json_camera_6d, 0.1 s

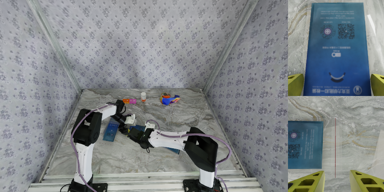R 31 269 804, 14 16 98, 97 15 -16, 29. L -87 228 874, 60 65 47, -23 70 -68, 74. Camera 811, 1 -68 -73
{"right": {"position": [0.031, 0.269, 0.804], "rotation": [0.176, -0.975, 0.134, 0.975, 0.154, -0.161], "gripper": 0.029}, "left": {"position": [-0.087, 0.228, 0.874], "rotation": [0.768, -0.297, -0.567, -0.229, 0.700, -0.677], "gripper": 0.074}}

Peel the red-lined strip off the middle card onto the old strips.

{"right": {"position": [0.030, 0.286, 0.818], "rotation": [0.200, -0.971, 0.130, 0.971, 0.179, -0.158], "gripper": 0.028}, "left": {"position": [-0.087, 0.228, 0.874], "rotation": [0.768, -0.297, -0.567, -0.229, 0.700, -0.677], "gripper": 0.064}}
